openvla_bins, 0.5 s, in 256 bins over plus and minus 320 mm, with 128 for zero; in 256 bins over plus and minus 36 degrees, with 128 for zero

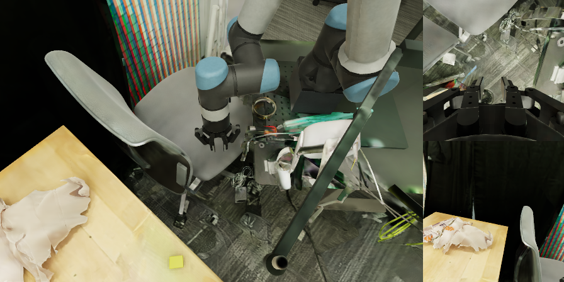R 23 15 840, 9 61 79, 100 -8 -5, 26. Camera 689, 1 -46 -89

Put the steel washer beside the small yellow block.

157 121 147 156 124 149 78
